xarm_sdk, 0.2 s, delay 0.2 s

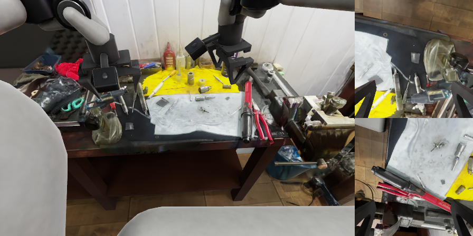R 505 -76 214, 3 -10 -99, 95 30 0, 89. L 433 217 203, 0 0 -100, -26 96 0, 89. Base. Camera 66 59 481, 69 0 -72, 0 -100 -1
right.set_servo_cartesian([505.3, -75.9, 213.6, 179.9, 5.9, 107.7])
right.set_gripper_position(844)
left.set_servo_cartesian([433.1, 217.2, 203.3, -180.0, 0.1, -164.7])
left.set_gripper_position(845)
base.move(0.0, 0.0, 0.0)

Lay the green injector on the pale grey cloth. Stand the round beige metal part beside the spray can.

right.set_servo_cartesian([505.2, -75.9, 213.6, 179.9, 5.9, 107.7])
left.set_servo_cartesian([433.1, 217.2, 203.1, -179.9, 0.1, -164.7])
left.set_gripper_position(843)
base.move(19.8, -4.1, 0.4)
